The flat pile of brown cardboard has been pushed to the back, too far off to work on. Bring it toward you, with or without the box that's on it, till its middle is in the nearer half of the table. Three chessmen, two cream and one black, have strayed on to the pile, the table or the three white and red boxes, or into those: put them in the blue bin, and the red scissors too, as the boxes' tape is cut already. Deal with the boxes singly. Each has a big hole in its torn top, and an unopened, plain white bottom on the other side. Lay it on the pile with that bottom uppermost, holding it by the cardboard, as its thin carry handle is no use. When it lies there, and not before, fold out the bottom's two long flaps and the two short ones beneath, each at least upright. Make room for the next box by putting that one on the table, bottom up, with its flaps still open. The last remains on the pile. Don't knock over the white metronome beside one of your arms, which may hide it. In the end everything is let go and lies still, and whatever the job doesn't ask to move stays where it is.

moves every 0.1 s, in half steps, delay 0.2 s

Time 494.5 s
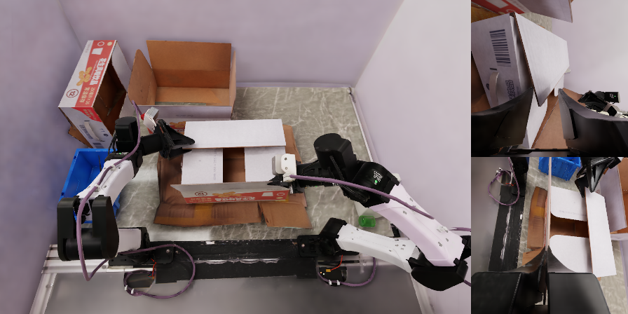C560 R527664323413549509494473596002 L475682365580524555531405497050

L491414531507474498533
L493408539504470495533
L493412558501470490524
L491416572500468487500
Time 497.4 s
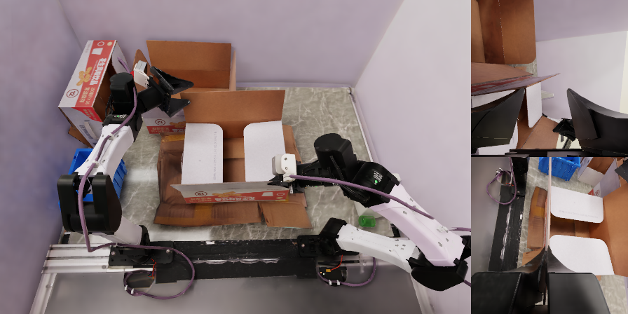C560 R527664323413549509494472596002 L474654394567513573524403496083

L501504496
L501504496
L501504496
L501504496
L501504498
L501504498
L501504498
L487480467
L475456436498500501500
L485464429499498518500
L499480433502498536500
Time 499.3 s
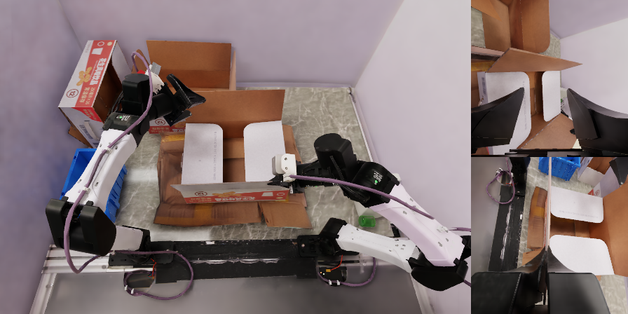C560 R527664323413549509494472596002 L481657382554538575561421496083

L506520481509488567500
L505524483507486567500
L502526486507486569500
L501530488507486569500
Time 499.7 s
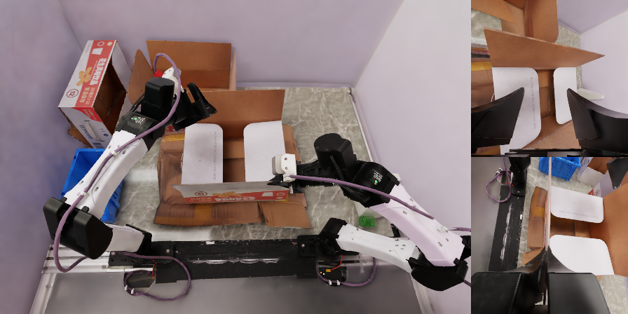C560 R527664323413549509494472596002 L487661377541548577581441494083

L501532488507486569500
L500528487507484569500
L499522489507484569500
L499520489507484569500
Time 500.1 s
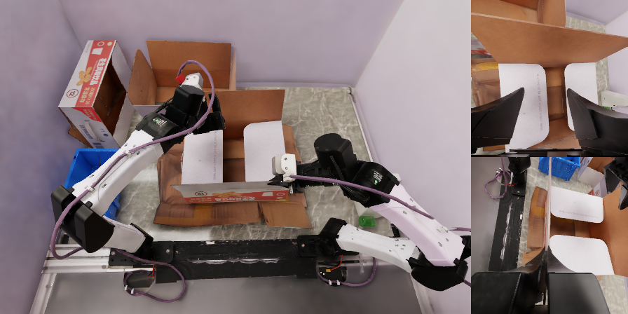C560 R527664323413549509494472596002 L492667374524556579594467494083

L498518487509484569500
L496518484509484569500
L494516484509486569500
L494514484509486569500
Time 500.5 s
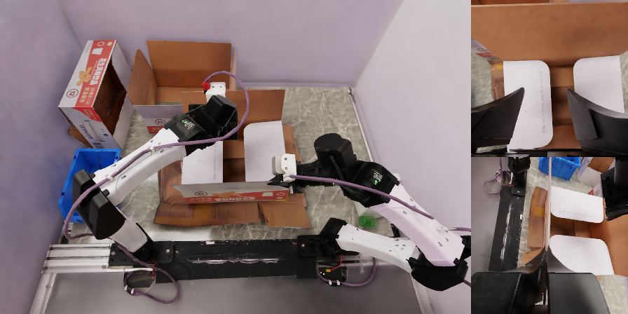C560 R527664323413549509494472596002 L498672372505558582600496497083

L492512483509486569500
L495512482509486569500
L484522485507486561500
L470534487506486550500
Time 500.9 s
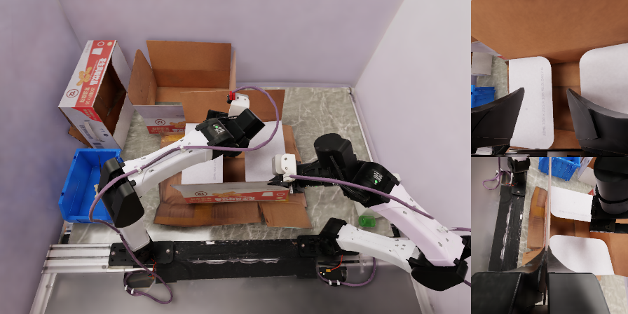C560 R527664323413549509494472596002 L502677370487554583597525499083

L452550492504486537500
L444562498502488528500
L440572499500492523500
L441566501502494515500
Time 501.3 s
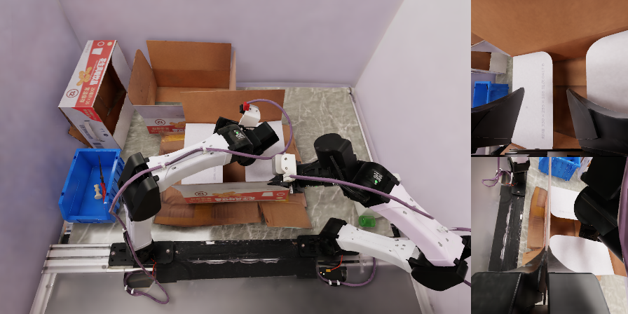C560 R527664323413549509494472596002 L501685368474550583590543503083

L431526507506494508500
L421488508510494503500
L424434503507496498500
L428402497505496497500
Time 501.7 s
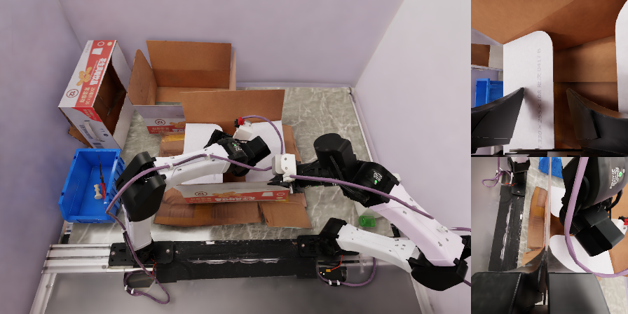C560 R527664323413549509494473596002 L494697367469549581586550503083

L436382491503500490487
L429374487500502487487
L408382485499500477475
L399398483496502470484
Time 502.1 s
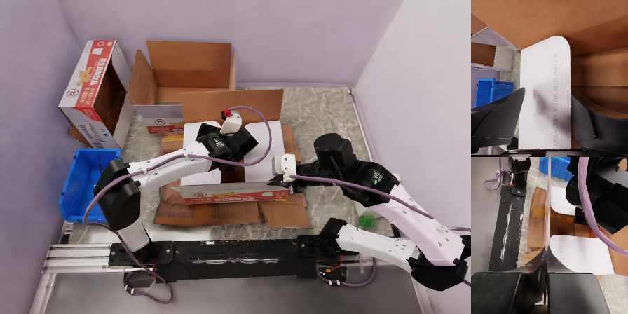C560 R527664323413548508494472596002 L487686367473549583590542505076

L404430480497504462489
L414458479495508459500
L428488481492512456494
L439502486493514452494
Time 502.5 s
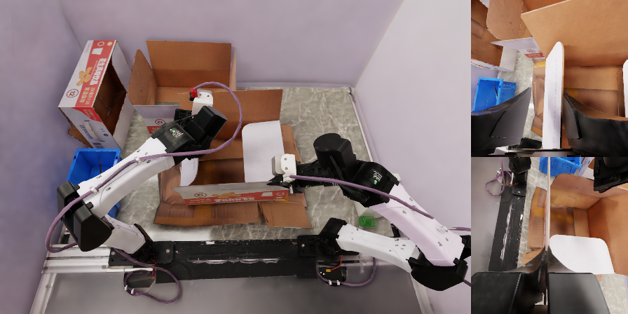C560 R527664323413548508494473596002 L474669367481550584597522509056

L447508489494516448500
L453510490497518447500
L487480486503518455500
L522452483509518463500
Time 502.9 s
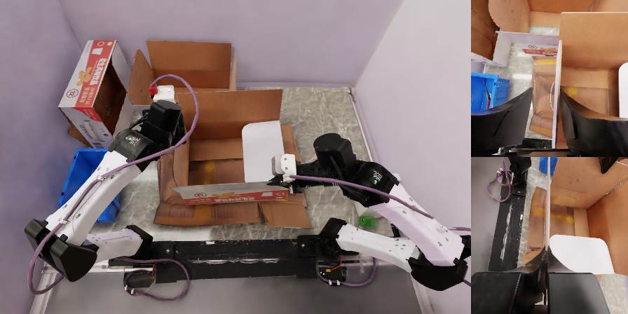C560 R527664323413548508494473596002 L460667365493554584599497510051

L534426454521516477500
L525406424533508487500
L513422400540500491500
L500456394541492495500
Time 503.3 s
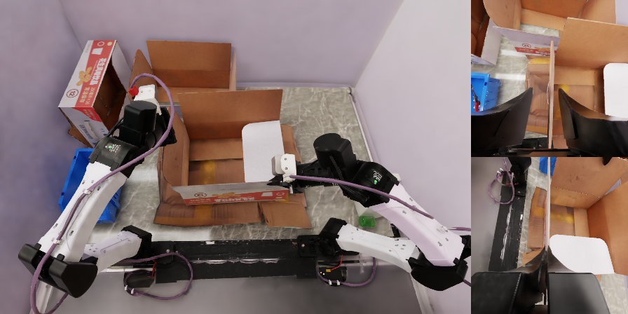C560 R527664323413548508494473596002 L460663362505551586598481505051

L487504411533484501500
L482530447519478506500
L482538484511476505500
L480540505505476504500
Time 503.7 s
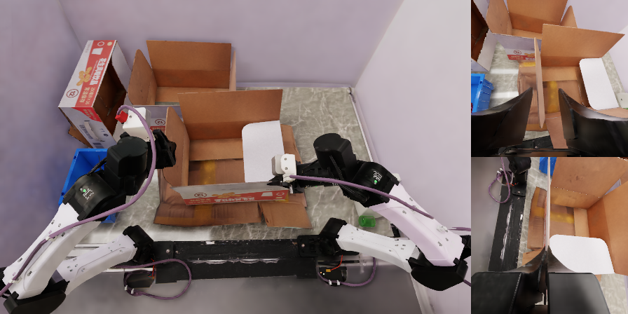C560 R527664323413548508494473596002 L464654343515529594597476492051

L483544508504480501500
L491530503504488501500
L497522503504492499500
L499518504502494499500
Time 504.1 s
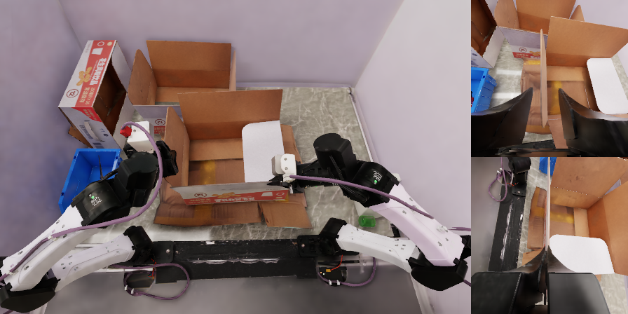C560 R527664323413548508494473596002 L463660343507527596598478499051

L499522504
L501524502
L501524502
L501522502
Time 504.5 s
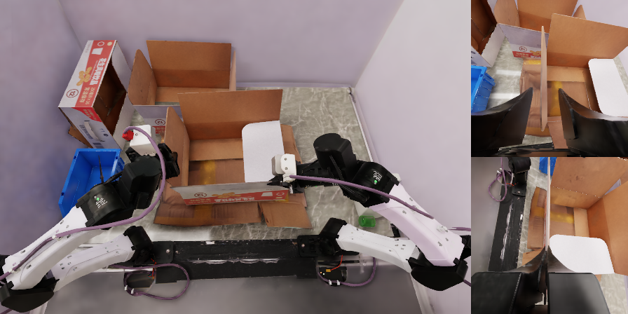C560 R527664323413548508494473596002 L463663343505526596597477501051

L499522502
L499516502
L498512499501498502460
L498508499501498502460
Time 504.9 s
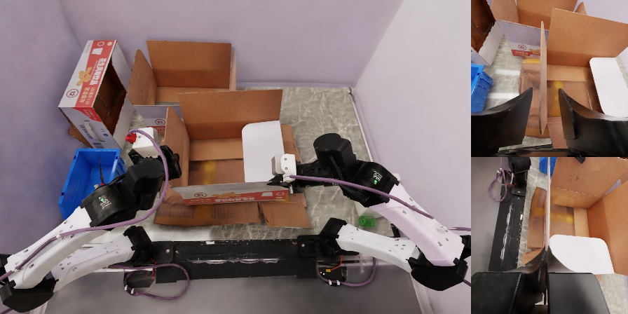C560 R527664323413548508494473596002 L463666344505526596597477501051

L496506499499498502461
L496508501499498502488
L496508499499498502495
L496508499
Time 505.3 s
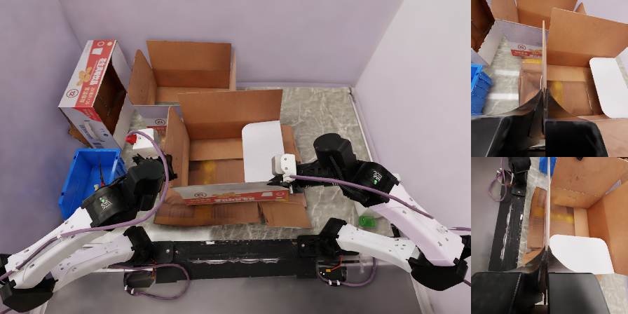C560 R527664323413548508494473596002 L464666344505526596597477501004

L498506499
L498506499
L500506500
L500506500
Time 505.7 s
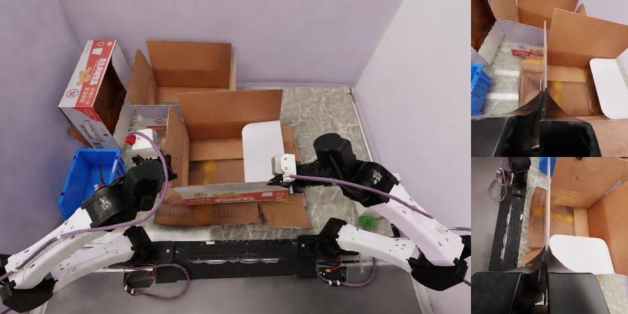C560 R527664323413549508494473596002 L463666344505525597597476502002

L500506500
L500506500
L500506500
L500506500
L500504500
L500504500
L500504500
L500504500
L500504500
L500504500
L500504500
R500498500500500500529 L500504500
R500500500500500500529 L500504500
R500498500500500500525 L500504500
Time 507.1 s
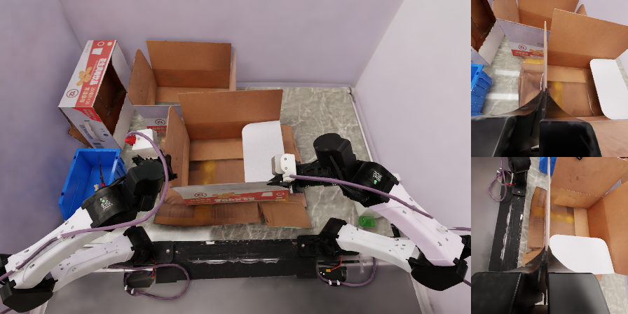C560 R527664323413549509494473596003 L463666344504525597597476502002

R498496499 L501504498
R496494501
R496494501
R496494501
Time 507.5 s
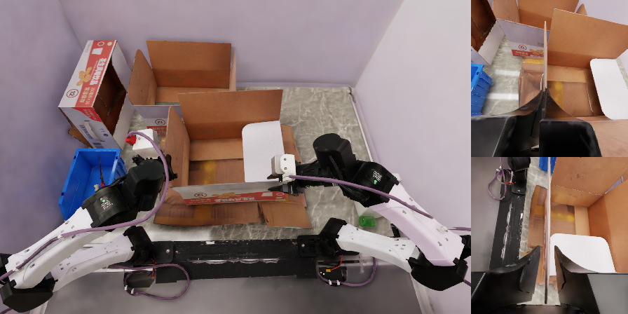C560 R528665323414550509494473596030 L463666344504525597597476502002

R473454486
R447416474
R439404482501510502540
R448424508501526498540
R476472545499546489540
R490496568500558485516
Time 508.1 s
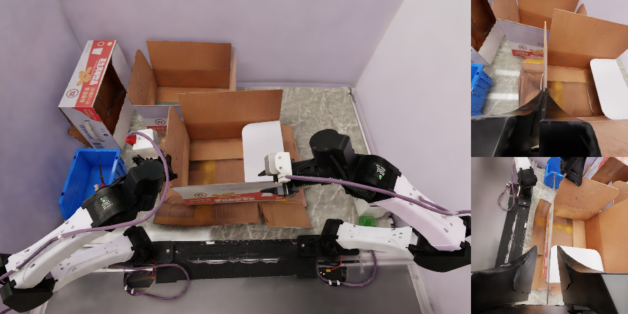C560 R519652317412546505490471595054 L463666344504525597597476502002

R502502578504562487511
R503504580506564487500
R503510582508564488500
R503512582508564488500
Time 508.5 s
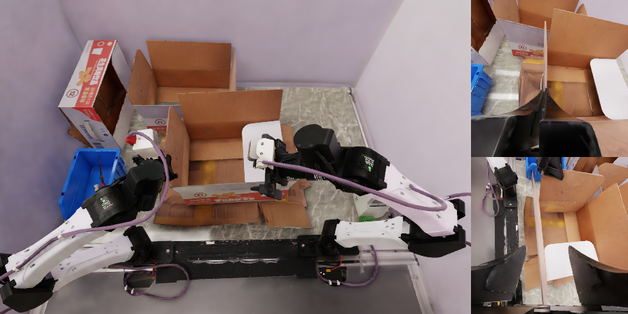C560 R516650325418552524510471595082 L463666344504525597597476502002

R503516580510564488500
R503514580511564491500
R506518577511564491500
R506518577511564491500
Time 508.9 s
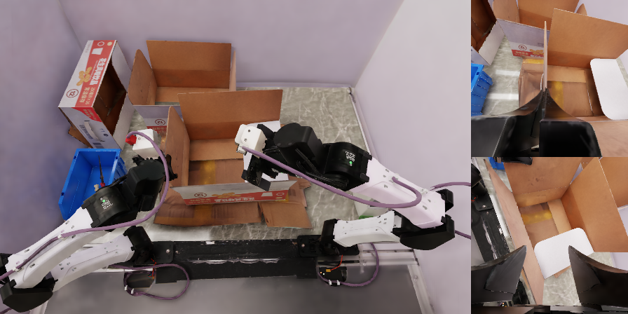C560 R515653336432557547533467588082 L463666344504525597597476502002

R507518575512564493500
R506518573514564494500
R509524567515564492500
R509522567515564492500
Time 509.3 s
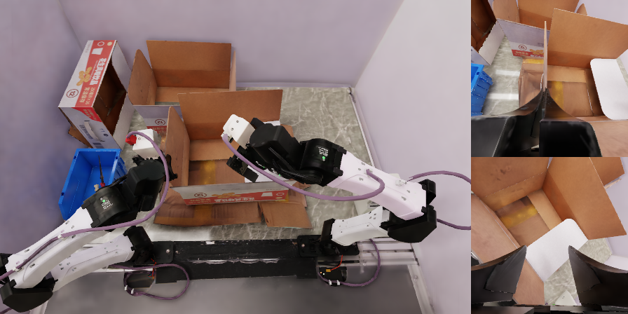C560 R515657346451559565553461575082 L463666344504525597597476502002

R510524564515564492500
R515528561515564490500
R520532560515566490500
R524534559516566488500
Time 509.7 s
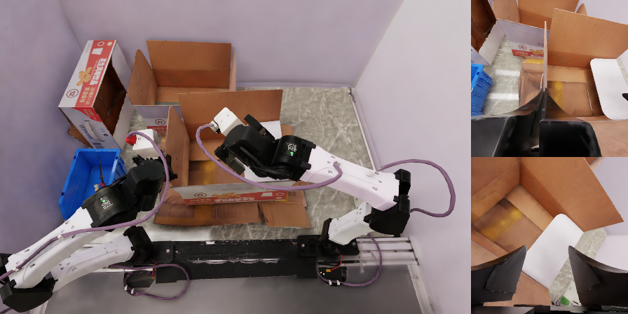C560 R514663355473557577569455557082 L463666344504525597597477502002

R525534557516566488500
R531536559517566486500
R535536558517566484500
R538536555518566482500
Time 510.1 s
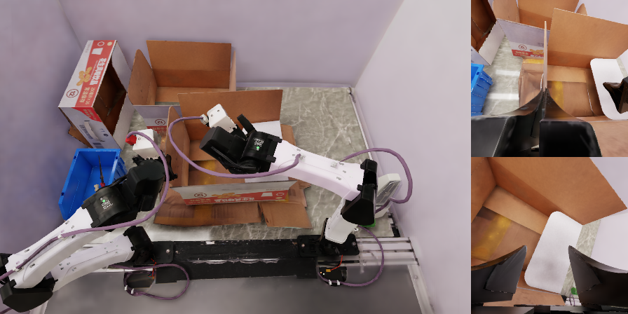C560 R512669362498555583579450535082 L463666344504525597597477502002

R547544545516556482500
R559550534514546481500
R573558521509530482500
R577562516507520483500
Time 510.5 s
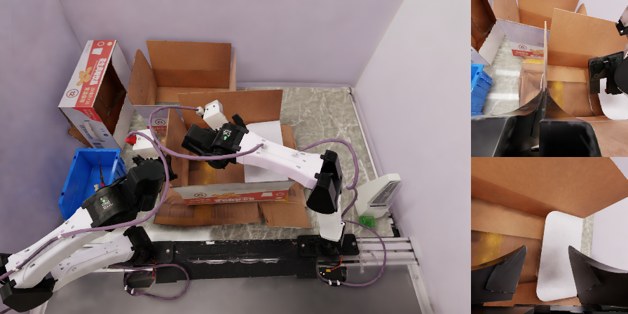C560 R512678369522552582583446511082 L463666344504525597597477502002

R577566514505514483500
R571546515509510492500
R572504517512506501500
R578474517513504504500
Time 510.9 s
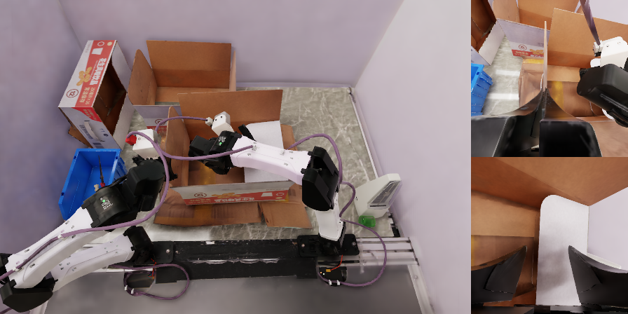C560 R522692369536551578578437506082 L463666344504525597597477502002

R569428512513504506500
R560400507510502503500
R550380500507500506483
R562370495503500505482
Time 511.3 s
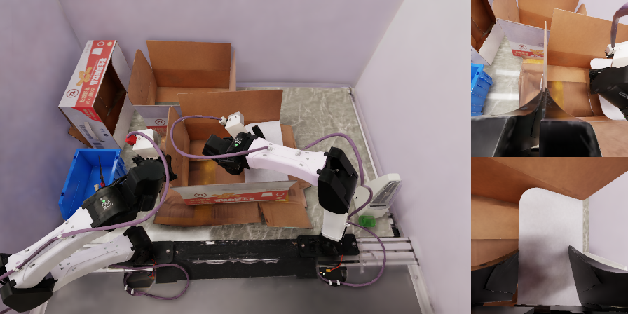C560 R530691370534550579581442501083 L463666344504525597597477502002

R582374491499500516463
R598388487497500524475
R599416483497498530483
R589442482498494535500
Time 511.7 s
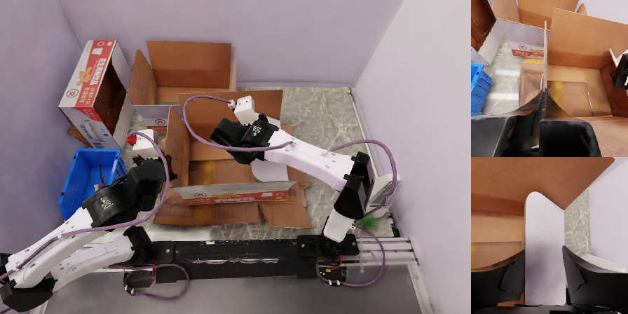C560 R533674371527551581589454500052 L463667344504525597597477502002

R571472485497492537478
R550490492499490537478
R530496498500492529483
R519500499502492528500
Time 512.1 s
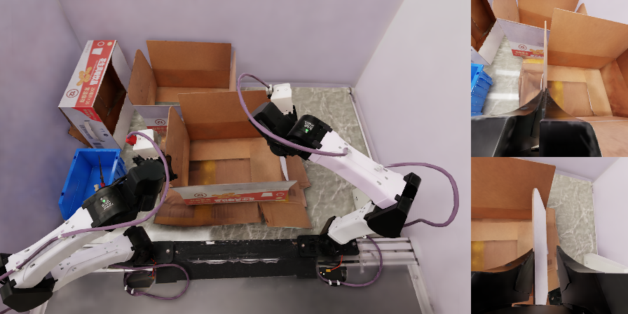C560 R546662368515555582597475499030 L463667344504525597597477502002

R516502501505492526500
R518504501505492524500
R518500501506494521500
R514494502511494520480
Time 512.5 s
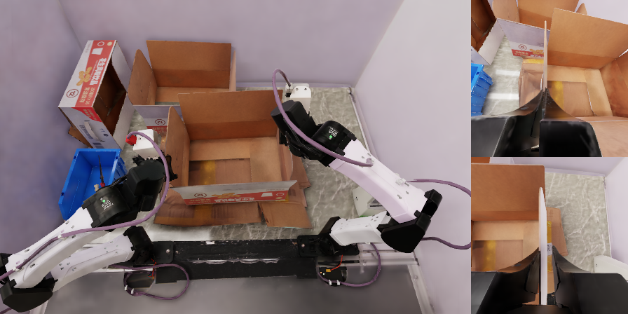C560 R550662368505556583600491500021 L463667344504525597597477502002

R512498503513496520480
R516502503517496522487
R522500504514498515500
R515498505512498508500
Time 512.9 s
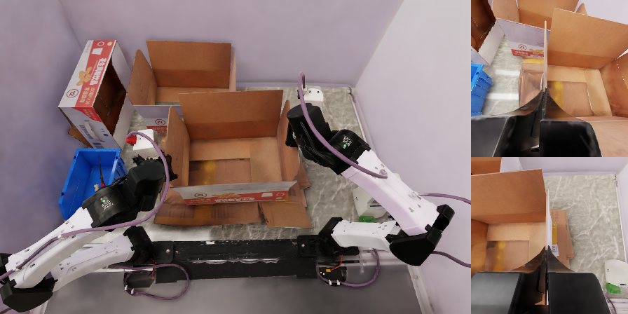C560 R551661367496553585600504502002 L464667344505525597597477502002

R508498507508498500500
R506500508507500498499
R506500508505500497499
R506500508505500497499
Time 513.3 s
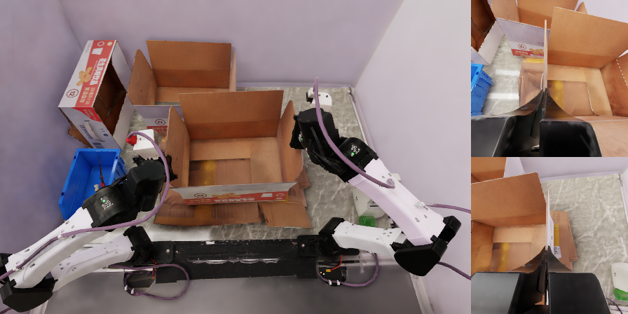C560 R553661367492549587599511503002 L464667343505526596597477501002

R504500507505500497499
R504500507
R505500506
R505500506
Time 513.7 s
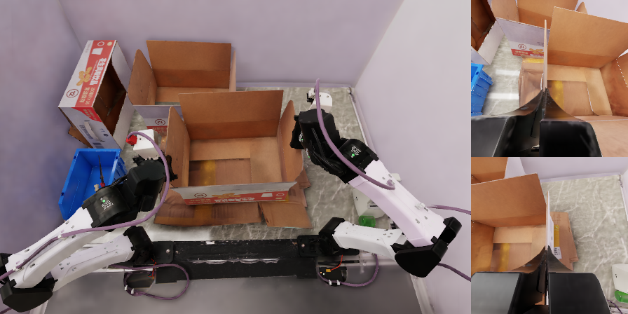C560 R553661367492548587599511503002 L464667343505526596597477501002

R503500503
R504500501
R504502501
R504500501
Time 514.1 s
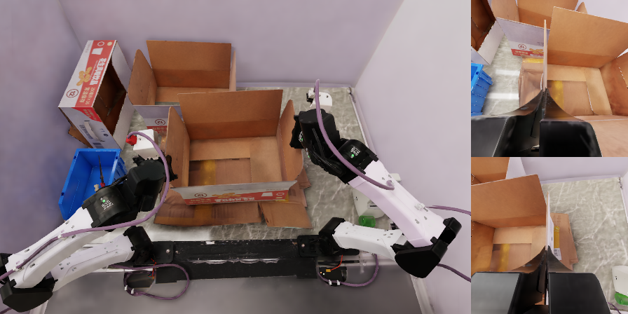C560 R553661368491547588599511504002 L464667343505526596597477502002

R504500501
R504502501
R504502501
R504500501
R504500501
R511470499 L504468499
R515440498 L511438499
R543428494 L537424496502500501499
R570426487504502501499 L559420492
R578444483 L559432490507498496499
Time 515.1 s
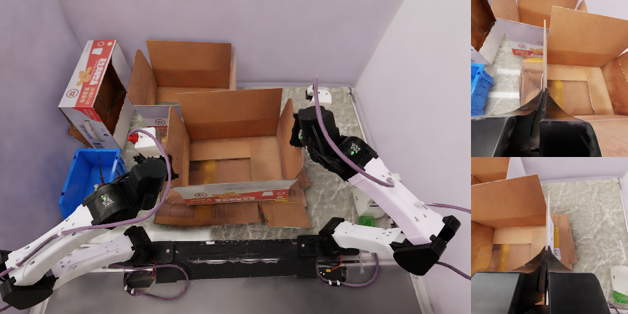C560 R553659368492548587599510504002 L465665344504528596598479502002

R585452479505502504499 L561438491511496493498
R585448481507500504499 L561438491511494491498
R575448485508498507499 L554436493514492489498
R582452484510498507499 L559436497514492489498
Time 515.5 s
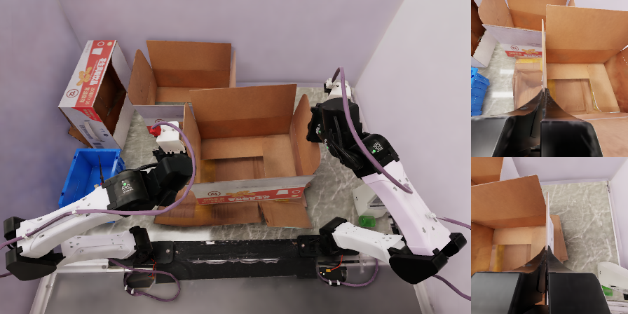C560 R564653367493549587600508503002 L477660343506530595599484499003

R583458489511498505499 L563442500513492491498
R573462492511498505499 L556444500512492493498
R571464500512496503499 L558448507514492494498
R569464508513492504499 L556450514516492494498
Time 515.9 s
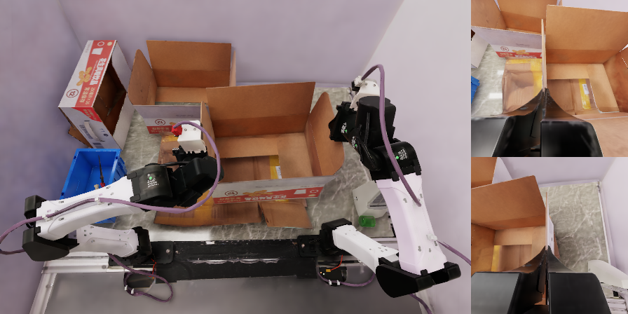C560 R579650366494549587599511501002 L490657342506528596599483498003

R563464512515492505499 L551450517516492494498
R560462528516492503499 L553448532518492495498
R556458544518490501499 L552444544518490495498
R547456551520488502499 L544442550518490495498
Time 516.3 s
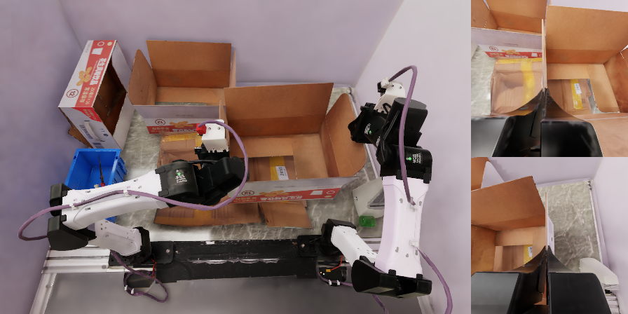C560 R592650365495549587599514498003 L503657343507529596599484497003

R546456570523490500499 L541440564520490495498
R541452579525490501499 L538440576518492495498
R536448577525492499499 L532438574519492493498
R536440584528494496499 L532438582517494491498
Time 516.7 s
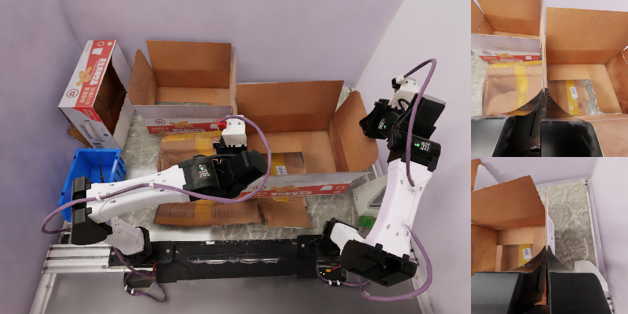C560 R601653372492550586599517499003 L512658349506527596599487497003

R532436589531494494499 L528438588517494491498
R526436587531494494499 L523438586517496491498
R524438595531496494499 L518436593518496489498
R521436598530496496499 L515436596518496489498
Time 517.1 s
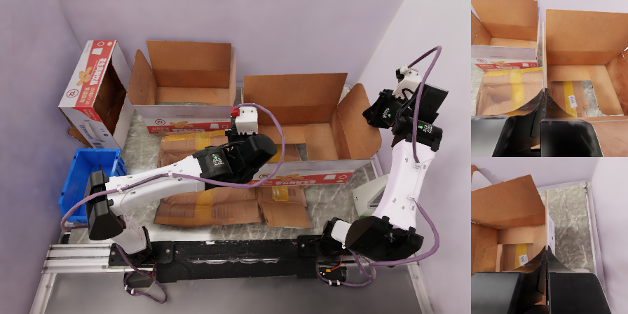C560 R607655382491550586598519500002 L518658359505525597599489498003

R517432592532498497499 L511432591518496489498
R514430602530498496499 L507432598516496488498
R509430603531498494499 L504434599516496488498
R509424598531500494499 L501432594517496486498
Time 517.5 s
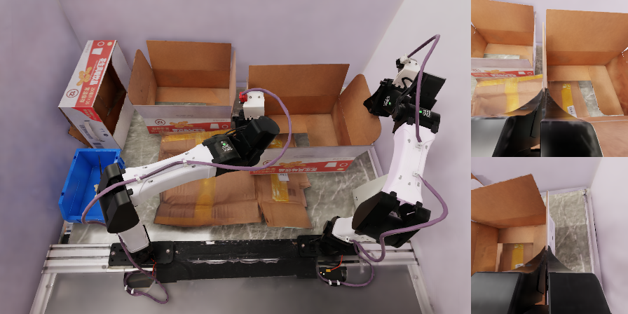C560 R610657394489549586598520501002 L521659371505524597600491497003

R509426603531500494499 L500434598517496486498
R509426605529500494499 L500434600517496486498
R508422600529500494499 L499432596517496484498
R505424604529500494499 L498434599517496484498
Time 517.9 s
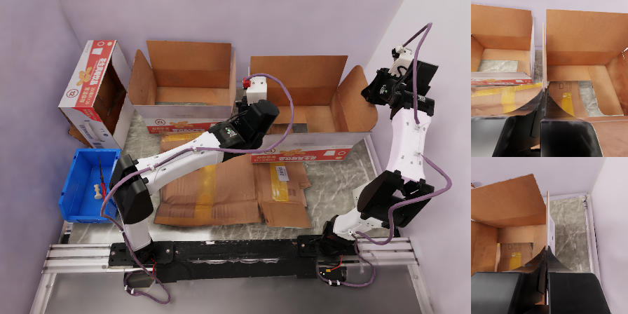C560 R612658407489549586598520501002 L523660384504524597600491498003

R505426602528500496499 L495434601517496486498
R505424595530502496499 L495430596517496486498
R504424599530502496499 L493432600517496486498
R501426596528500498499 L491436595516498488498
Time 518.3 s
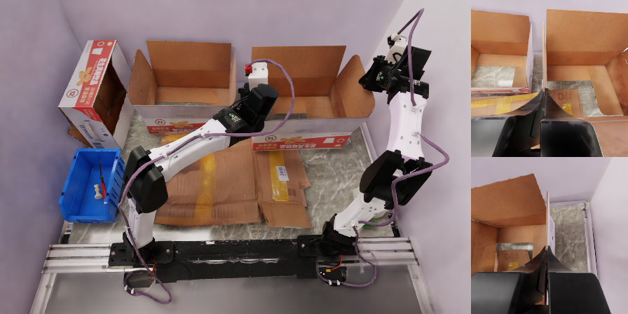C560 R613658420489549586598519502002 L525661397504524597600491498003

R499424594528500498499 L490436591516498488499
R497426568525500499499 L487436567514498487499
R497432551523502500499 L486440554514498489499
R498432543523502500499 L486438546513498491499
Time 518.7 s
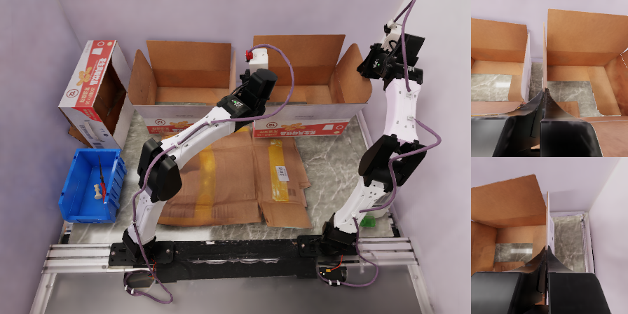C560 R614658434489547588598518503002 L526660410504523597599489499003

R497428545523502500499 L488438549513498491499
R495434544523500500499 L486440548513498491499
R495438538520500502499 L484444541513498491499
R493438531520500502499 L482442534513498491499
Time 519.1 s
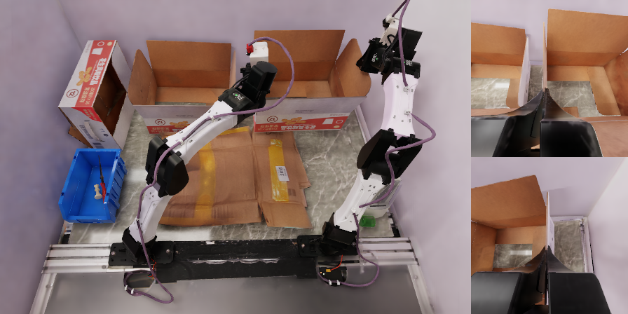C560 R615657440490546588599517502002 L527660416504523597599488499003

R494436527520500502499 L482440532515500492499
R494436527520500502499 L484438533515500492499
R493436529521500500499 L483440535515500492499
R495436526521500500499 L485438531515498492499
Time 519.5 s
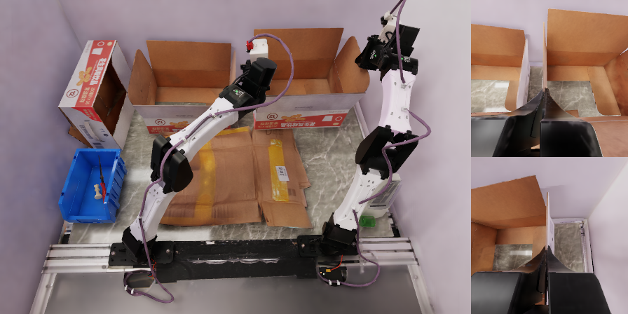C560 R615658444490547588598517503002 L527661420504524597599488499003

R492438519520500502499 L483440522515498492499
R492438512520500502499 L483438516515498492499
R493436510520500502499 L481436513515498492499
R493434510520500502499 L481436513515498492499
